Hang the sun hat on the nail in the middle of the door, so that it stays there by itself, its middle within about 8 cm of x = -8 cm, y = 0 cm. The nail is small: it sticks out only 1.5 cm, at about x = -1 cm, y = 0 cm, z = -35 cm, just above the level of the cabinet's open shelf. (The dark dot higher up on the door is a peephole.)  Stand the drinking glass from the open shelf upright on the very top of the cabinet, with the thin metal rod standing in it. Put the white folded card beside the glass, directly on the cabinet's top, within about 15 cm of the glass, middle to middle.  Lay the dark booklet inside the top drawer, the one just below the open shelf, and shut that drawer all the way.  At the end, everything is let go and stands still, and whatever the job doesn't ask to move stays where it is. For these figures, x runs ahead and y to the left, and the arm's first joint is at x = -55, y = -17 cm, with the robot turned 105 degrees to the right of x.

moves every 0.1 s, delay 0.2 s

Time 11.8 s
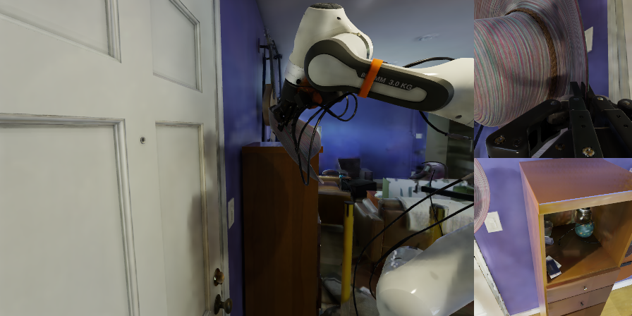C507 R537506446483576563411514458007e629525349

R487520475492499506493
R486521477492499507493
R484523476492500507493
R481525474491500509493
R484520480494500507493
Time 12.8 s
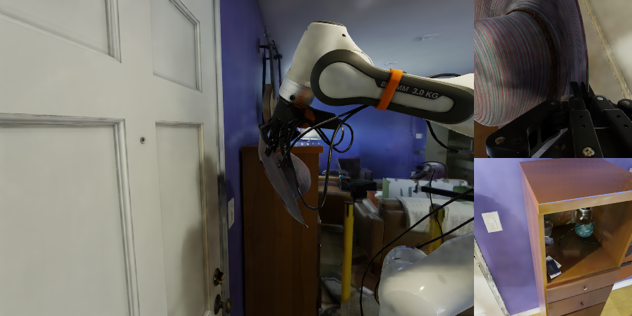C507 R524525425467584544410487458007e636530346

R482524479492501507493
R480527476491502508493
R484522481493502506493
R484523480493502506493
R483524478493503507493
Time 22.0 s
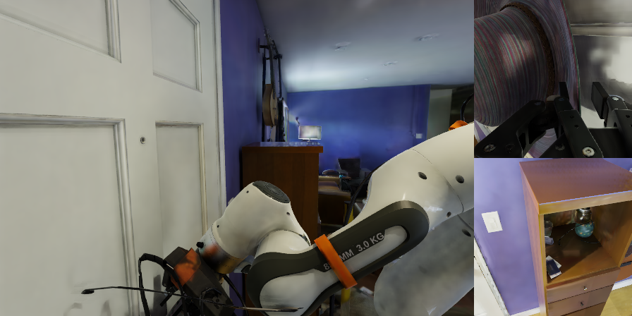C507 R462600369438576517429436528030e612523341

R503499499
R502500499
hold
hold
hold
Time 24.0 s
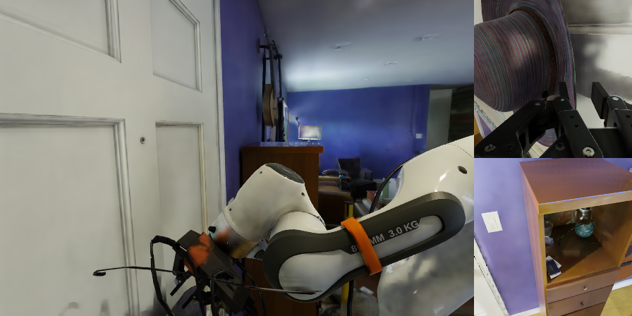C507 R469592367440578517428438530030e622527338

R514502555501518492500
R514503555501518491500
R509502543501514493500
R511502542501514494500
R513503543501515494500
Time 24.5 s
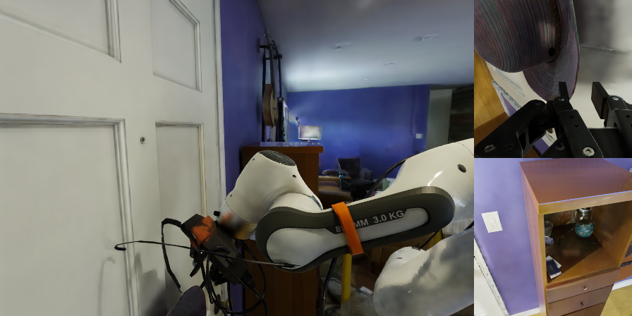C507 R477592383451584524428445543030e622530333

R517504548501517493500
R514503541502515494500
R515503542502515495500
R518503543502515495500
R522504547501516494500
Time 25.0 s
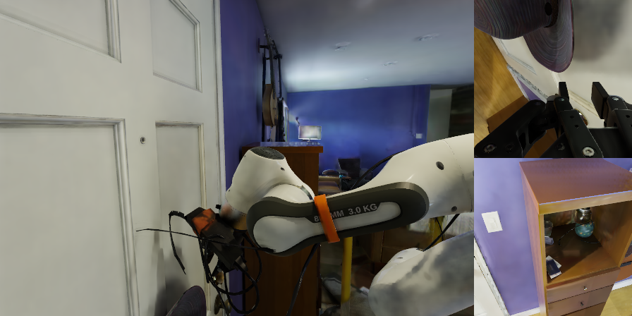C507 R482594396461587529432451556030e617530331

R519503541501514495500
R520503542501514495500
R522504543501515495500
R526505546501516495500
R522504540502514496500
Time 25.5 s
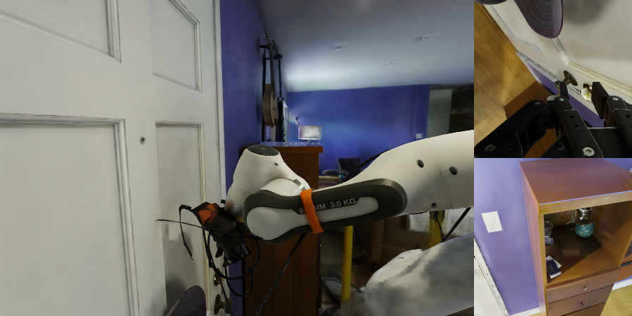C507 R489596409470590532439456566030e613530329

R524505541502514496500
R527507542501514495500
R531508545501515495500
R526507539501513496500
R527507539501513496500
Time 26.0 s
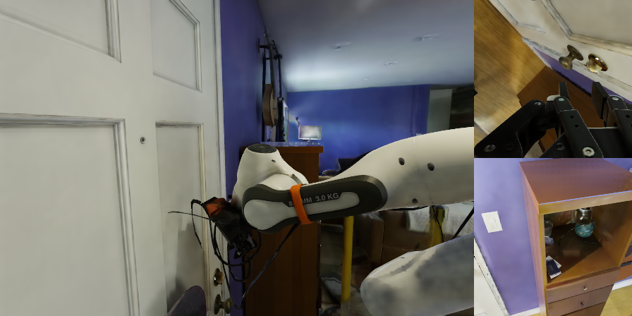C507 R498597421479591534449460576030e608530328

R529508539501514496500
R533509543501515496500
R527508537501512496500
R529508538500512496500
R530508538500513496500
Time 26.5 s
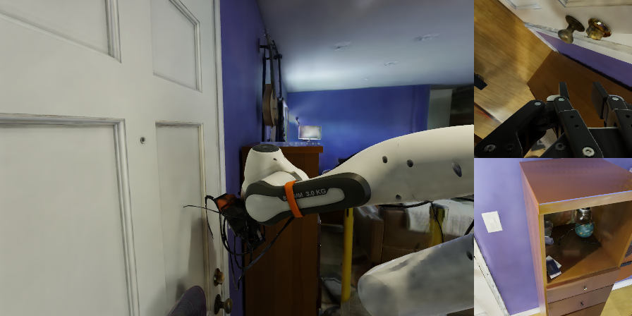C507 R508599433486592536460462583030e603530328

R534509541500514496500
R528508536500512497500
R530508536500512497500
R532508537500512497500
R535509540500513497500
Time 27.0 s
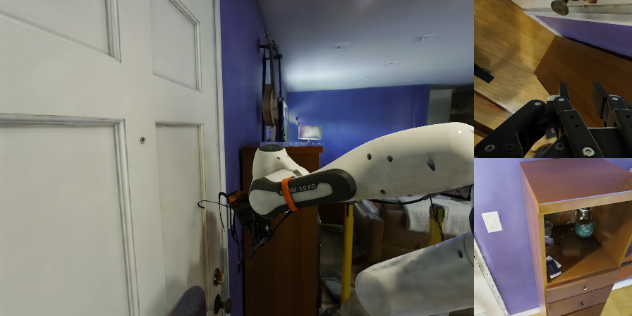C507 R519601445493593535472464589030e598528330

R530508535500511497500
R531509536500511497505
R532509537500511498505
R535508540500512498500
R530507535501511498500
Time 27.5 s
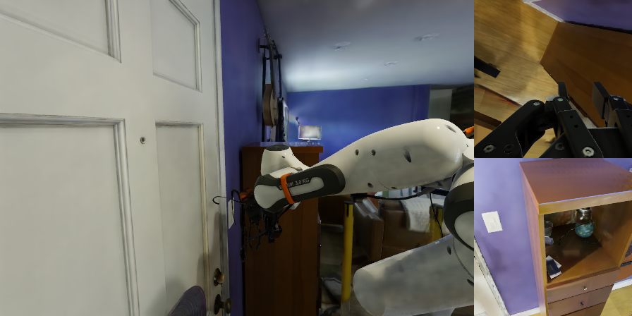C507 R530603455498594533483467593035e594527332

R530508537501511498500
R531508538501511499500
R534507542501511499500
R529506538502509499500
R530506539502509499506
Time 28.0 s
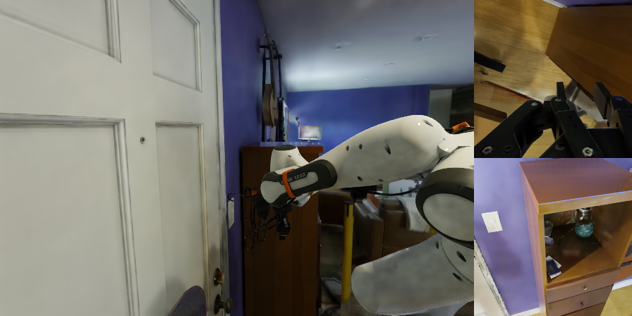C507 R542605464502595530495470595035e590524337

R531506540502509499506
R534505543501510500500
R529505538501509500500
R530505539501509500500
R532506540501509500500
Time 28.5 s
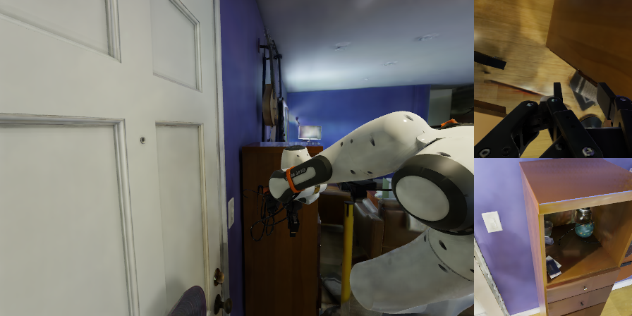C507 R553606473504596529505471595041e587522342

R536506542501510500500
R530505538501508499500
R531506538501508500506
R533506540501508500506
R537506542501509501500
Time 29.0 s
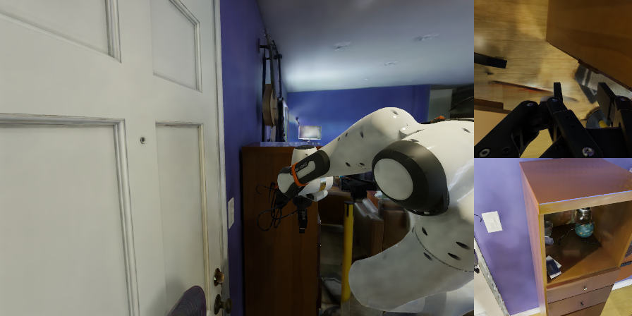C507 R565607482505596527516472595042e585519350

R532506537501508500500
R533507538501508500500
R535507539501508500500
R539507541501508501500
R533507537501507501500
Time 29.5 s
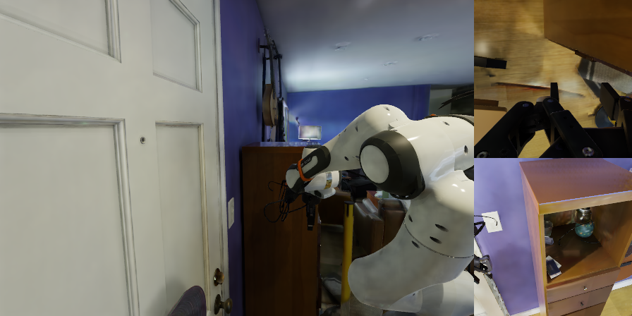C507 R577609492504597525527474593047e586516360

R534507538501507501506
R536507539501507501506
R540507541502507501505
R535507536502506501500
R537508537501506501500
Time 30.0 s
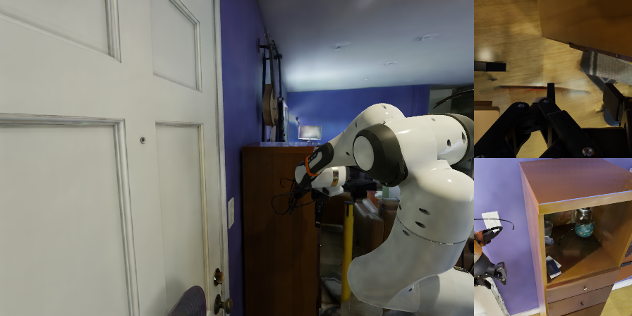C507 R588609500503597524537477590053e588514369

R538508538501505501500
R542508540501505502500
R536508536501504501500
R538509537501504502507
R538509538501505503507
